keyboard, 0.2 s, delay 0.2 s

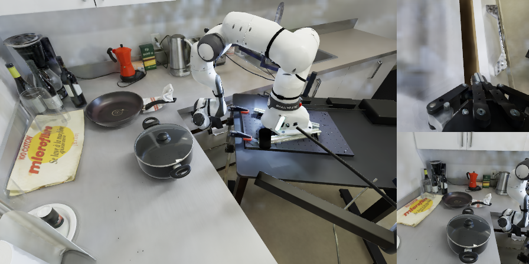R 84 933 1059, 25 73 64, 28 58 -77, 0. Camera 1136, 0 68 73, 100 0 0

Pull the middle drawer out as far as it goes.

> a10 f10 s1 k1 q1 j1 x1
